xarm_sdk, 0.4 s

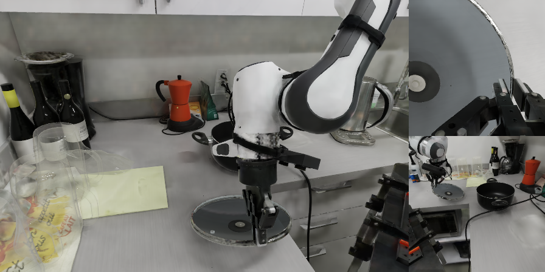R 379 317 101, -31 26 -91, -71 58 40, 15. Camera 254 653 509, 56 -69 -47, -77 -64 2
arm.set_servo_cartesian([378.6, 316.5, 100.9, 156.1, 0.2, -129.6])
arm.set_gripper_position(143)

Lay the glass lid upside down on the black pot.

arm.set_servo_cartesian([378.4, 315.0, 114.6, 156.2, 0.2, -129.4])
arm.set_gripper_position(5)
